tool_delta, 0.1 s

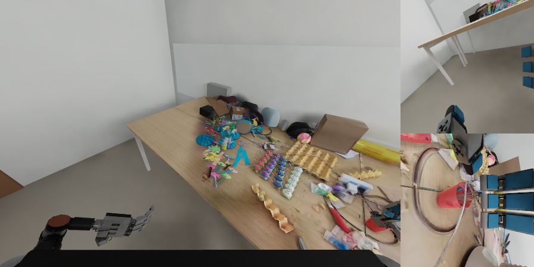R 815 625 262, 23 82 53, -94 33 -11, 9, tips -98 -72 131, -84 -88 118, -60 -105 115, -34 -120 111. L -432 822 333, -28 37 88, 96 5 28, 144, tips -104 36 147, -157 205 127, -127 221 126, -95 235 127. Base. Camera 729, 0 58 81, 100 0 0

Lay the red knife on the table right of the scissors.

R494502491500500500534t500506505i489484514m490483514r491483514 L500500500t500500500 B500500500
